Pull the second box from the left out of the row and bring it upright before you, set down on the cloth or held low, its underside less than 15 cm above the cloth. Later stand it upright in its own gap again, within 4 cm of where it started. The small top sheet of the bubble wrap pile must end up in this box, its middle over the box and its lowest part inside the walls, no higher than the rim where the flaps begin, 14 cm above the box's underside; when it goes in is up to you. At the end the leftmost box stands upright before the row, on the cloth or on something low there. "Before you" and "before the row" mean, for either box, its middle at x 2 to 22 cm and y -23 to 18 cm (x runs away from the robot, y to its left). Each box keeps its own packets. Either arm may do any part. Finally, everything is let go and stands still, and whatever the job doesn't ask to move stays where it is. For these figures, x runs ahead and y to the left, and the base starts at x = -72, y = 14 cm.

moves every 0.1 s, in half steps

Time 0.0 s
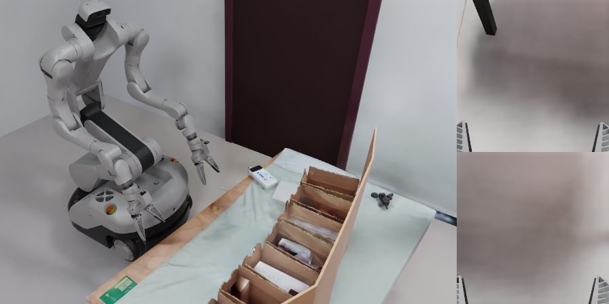C535 R416833565541588476446502416119e324726634 L478833662540588474448499415119e386726733 E500533

R503494501500496500500 L501492497502508499500 B500500498 E500502
R507486503500494500500 L500482496503516498500
R516466507499486503495 L501462494507532493494
R524452508498478504495 L503446493511546491494
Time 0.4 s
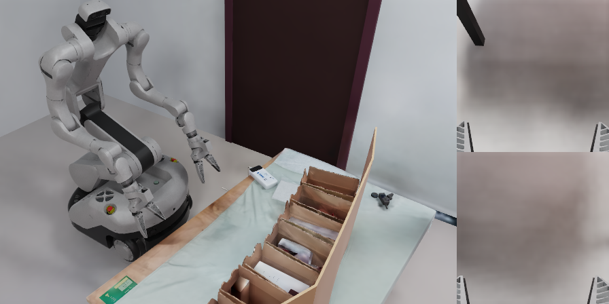C535 R418829566542588479452502412115e323727631 L477828659538587469434502425114e391724738 E500533

R532432501496470505490 L508436497512554490492
R534422502497466507493 L512430500513558487495
R538414497496464505490 L515426498512558485492
R541410498496464505494 L515426498515558486495
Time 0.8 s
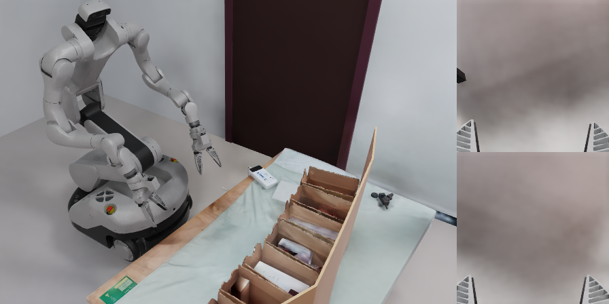C535 R424816569543590487471500404102e322727620 L477816657531587462413511453104e405717751 E500533

R540410501494464506490 L517426494515558486492
R541410498494464506493 L520424494512558485495
R540410496494464506490 L520420490512560485492
R535406480491464508494e537406288 L517422489512560485495
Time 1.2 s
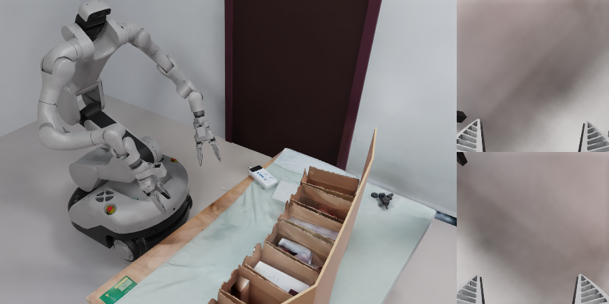C535 R433800575543590499498500400086e324721593 L477800654520589458402521499092e426700759 E500533

R539392483490458511490e557388301 L523420488511560484492
R545378470489456509493e571376320 L518420487511560484495
R553372450486462504490e576378358 L518420487512558485492
R562380456488466500493 L516420485512558485495
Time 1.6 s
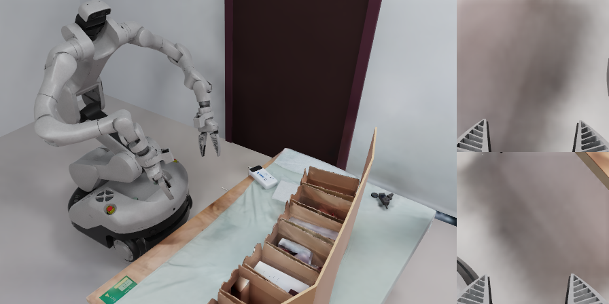C535 R438783577534594508528498404071e335702564 L478786652510591459413528541080e439684760 E500533

R561390480494466499490 L520418483509560485492
R563390484494466499493 L517418482510560486495
R562390489494466499490 L516420485512558485492
R566388492494466499493 L519418481509558485495
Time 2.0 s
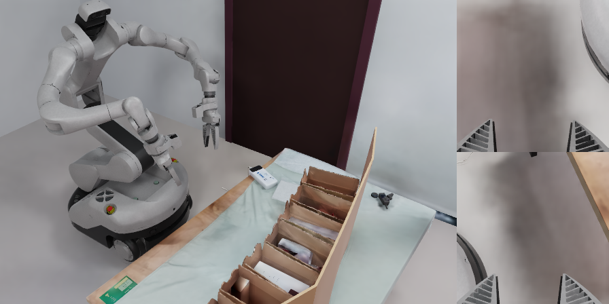C535 R445766577527595515552499414057e348684553 L479771649501593464440529575069e447674757 E500533

R564390493494464499490e565392468 L516418480510560486492
R564390500494464499494e564394478 L516420480510560486494e545456462
R567384498496464498490 L516418476508558486492e549434457
R563390503496464498493 L526406477507558484495
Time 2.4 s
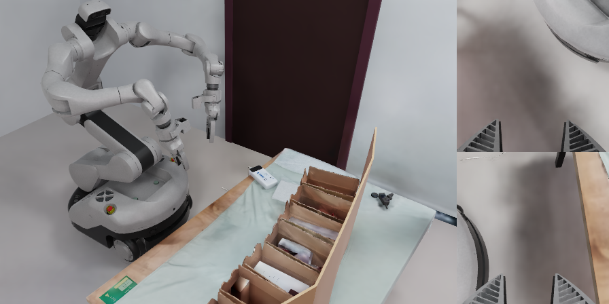C535 R454748578520596520572500430042e359666550 L478759647493596473479525595058e456665749 E500533

R554406504496466498492 L531402478508558483492
R545418507496470500495 L534398476507556481495
R535436506497476502494 L536400470504550483494
R530448507498480501500 L533408470502542485500
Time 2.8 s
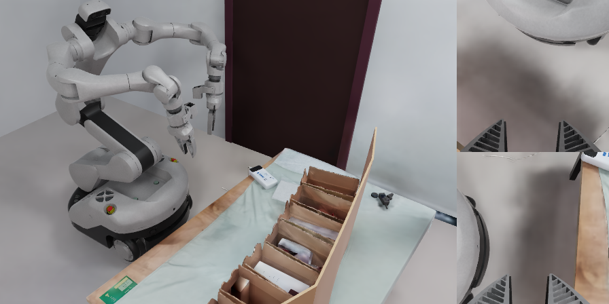C535 R461734580514596523584500445033e368655552 L480746645492598483517518597048e464647738 E500533

R521466503498486501500e521456508 L524436478500528488500
R513478501499492498500e512456504 L515456483500518493500
R514478500 L504484495501510497500e503476486
R509488499 L505490497
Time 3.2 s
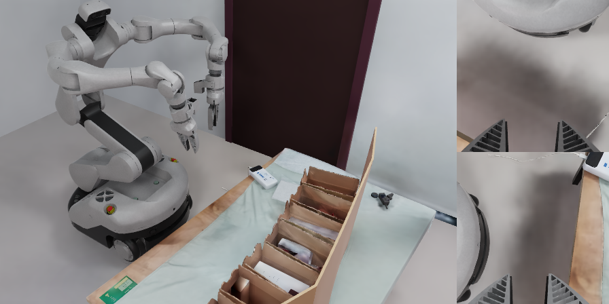C535 R463730580514596523586500450032e371649552 L482740642494599484529517594047e465640734 E500533

L503494498
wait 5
B505501499
B510502499
B514503498
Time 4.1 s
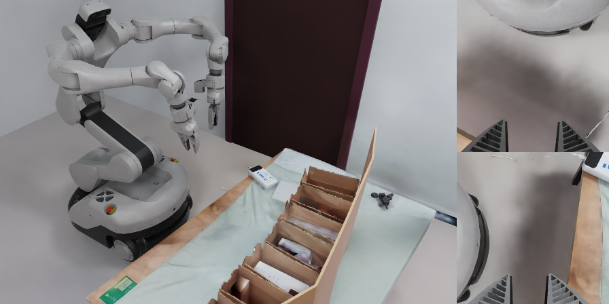C535 R464730580514596523586500450032e371649552 L483739642494599484529517594047e466639733 E500533

B518504497
B520505497
B520506497
B521506497
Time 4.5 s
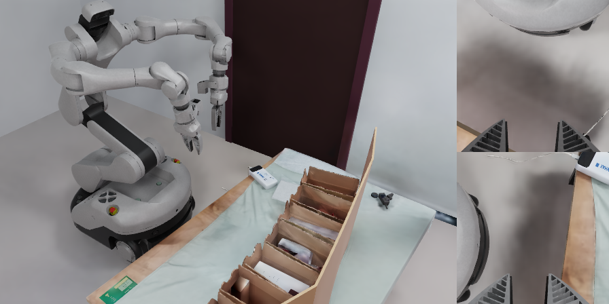C535 R468730577514596523586500449032e375649550 L487739639494599484530517594047e470639731 E500533

B521506497
B521506497
B521506497
B521506497
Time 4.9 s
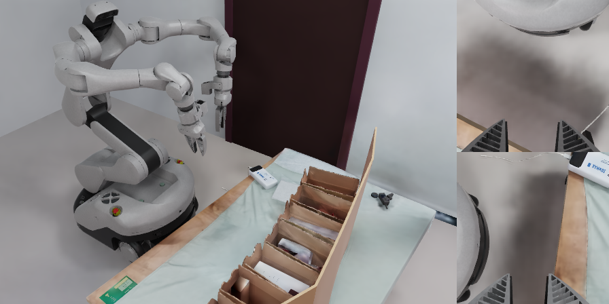C535 R471730575514596523586500449032e378649549 L491739637494599484530517594047e475639729 E500533

B521506498
B521506497
B521506497
B521507497
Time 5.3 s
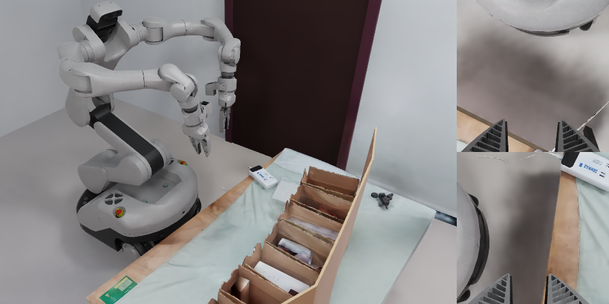C535 R476730573514596523586500448032e383649547 L496739635494599484531517594047e480639727 E500533

B520507497
B520507497
B520506497
B521506497
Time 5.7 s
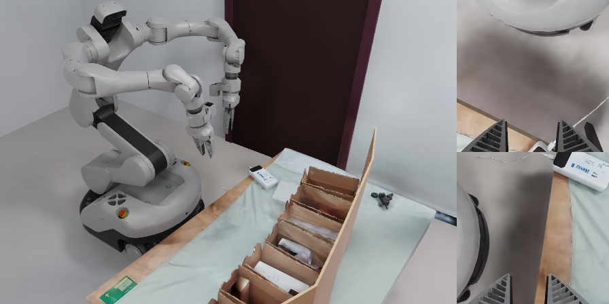C535 R480730571514596522585500448032e387649545 L500739632494599484531517593047e485639724 E500533

B521506497
B521506497
B521506497
B521506497
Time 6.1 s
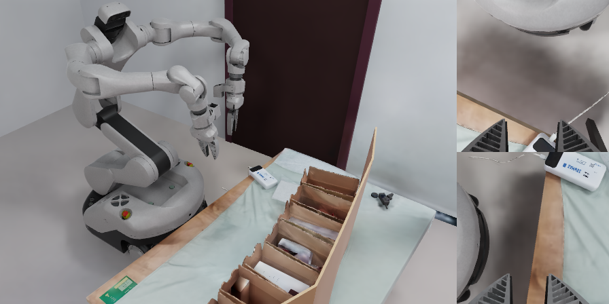C535 R484730568514596522585500447032e391649543 L505739630494599484532517593047e490639722 E500533

B521506498
B521506498
B521506497
B520506497
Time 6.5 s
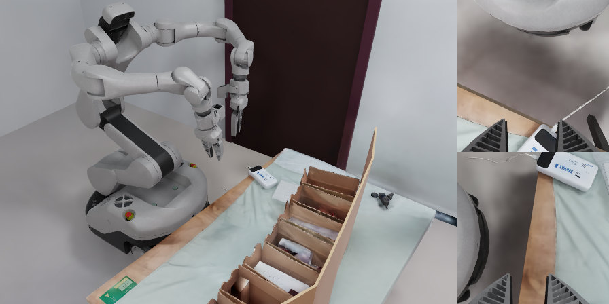C535 R488730566514596522585500447032e395649542 L509739628494599484532517593047e495639720 E500533

B520506497
B520506497
B521506497
B521507497
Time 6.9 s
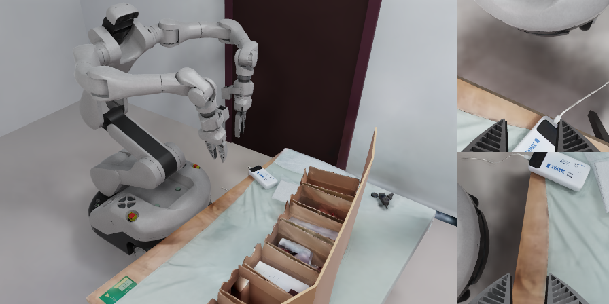C535 R492730564515596522584500446032e399649540 L514739625494599484533517593047e500639717 E500533

B521507497
B521507497
B521506497
B521506497
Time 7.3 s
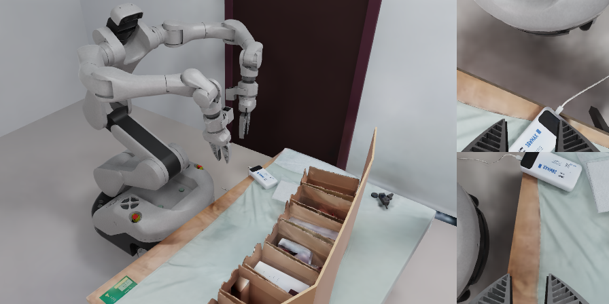C535 R496730562515596522584500446032e402649538 L518739623494599484533517593047e505639715 E500533

B521506497
B521506497
B520506497
B520506497
